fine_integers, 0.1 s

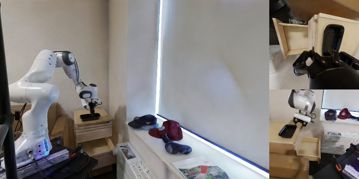R 629 209 86, 20 28 -94, 55 76 34, 62. Camera -380 -806 543, 88 45 -13, 45 -89 2
62901,20931,8612,9278,28416,5051,6222

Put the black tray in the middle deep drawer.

64688,23460,8421,9332,28435,4957,6241
